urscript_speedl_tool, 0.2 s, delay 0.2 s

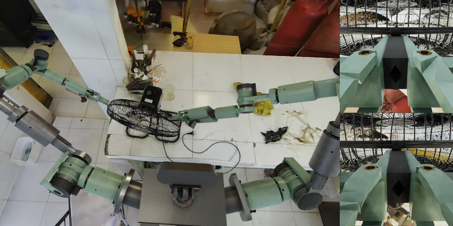R 27 828 418, -77 61 20, -62 -79 2, 0. L -330 858 530, 85 47 -25, -39 87 31, 0. Camera 1235, 0 88 48, 100 0 0

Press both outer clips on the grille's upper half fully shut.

speedl(in_tool([0.001, -0.001, 0.007, 0.00, 0.00, 0.00]), a=5) # right
rq_move(255) # right
speedl(in_tool([-0.001, 0.003, 0.004, 0.00, 0.00, 0.00]), a=5) # left
rq_move(255) # left
